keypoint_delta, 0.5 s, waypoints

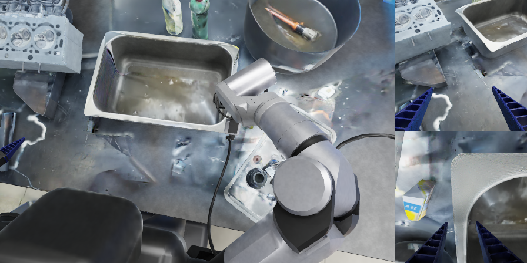R 98 748 278, 2 99 14, -99 1 12, 50. L -568 657 170, 43 57 70, 85 2 -53, 103. Camera 874, -2 97 24, 100 2 0

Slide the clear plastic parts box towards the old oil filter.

R498436481503501499495500501
